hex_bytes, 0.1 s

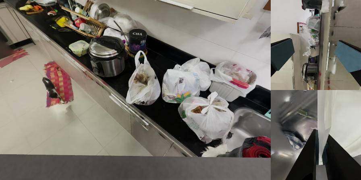R 755 839 168, 24 96 11, -35 -2 94, 4. L -156 648 77, 85 0 53, 0 100 0, 82. Base. Camera 927, 1 77 64, 100 -1 0

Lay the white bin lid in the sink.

8007FC811800800800FFF800800800800800800000800800800
